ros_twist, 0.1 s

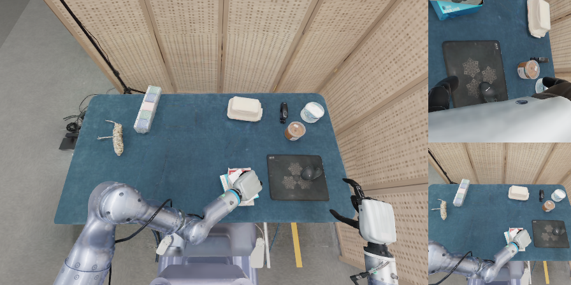R 272 -428 296, 59 32 -74, 81 -17 57, 100, tips -1 71 139, -8 158 142, -18 87 88, -34 86 78, -50 86 70. L 313 -159 142, 0 1 -100, 52 -85 -1, 90, tips -8 77 134, 1 153 141, 15 84 91, 30 86 77, 46 87 67. Camera 235 -35 856, 36 0 -93, 1 -100 0

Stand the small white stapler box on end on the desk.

right_twist: {linear: {x: 0.000, y: 0.000, z: 0.000}, angular: {x: 0.00, y: 0.00, z: 0.00}}
right_gripper: {position: 0.100}
right_thumb: {thumb_x: 0.000, thumb_y: 0.000, thumb_z: 0.000}
right_index: {index_x: 0.000, index_y: 0.000, index_z: 0.000}
right_middle: {middle_x: 0.000, middle_y: 0.000, middle_z: 0.000}
right_ring: {ring_x: 0.000, ring_y: 0.000, ring_z: 0.000}
right_little: {little_x: 0.000, little_y: 0.000, little_z: 0.000}
left_twist: {linear: {x: 0.001, y: -0.005, z: -0.016}, angular: {x: 0.00, y: 0.00, z: 0.00}}
left_gripper: {position: 0.086}
left_thumb: {thumb_x: 0.000, thumb_y: 0.000, thumb_z: 0.000}
left_index: {index_x: 0.000, index_y: 0.000, index_z: 0.000}
left_middle: {middle_x: 0.000, middle_y: 0.000, middle_z: 0.000}
left_ring: {ring_x: 0.000, ring_y: 0.000, ring_z: 0.000}
left_little: {little_x: 0.000, little_y: 0.000, little_z: 0.000}
